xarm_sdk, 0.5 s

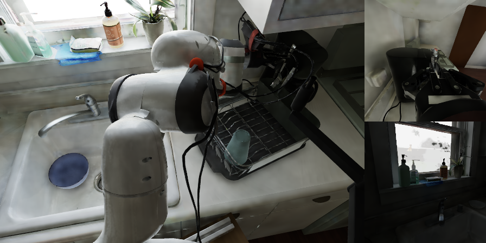R 436 -702 292, -24 -96 -16, -97 23 9, 15. Camera -81 -51 835, 57 -25 -78, -40 -92 0
arm.set_servo_cartesian([435.7, -702.0, 291.7, 150.2, -79.2, -73.8])
arm.set_gripper_position(148)

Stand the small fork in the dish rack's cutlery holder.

arm.set_servo_cartesian([457.1, -718.6, 305.1, 156.0, -80.5, -78.7])
arm.set_gripper_position(1)
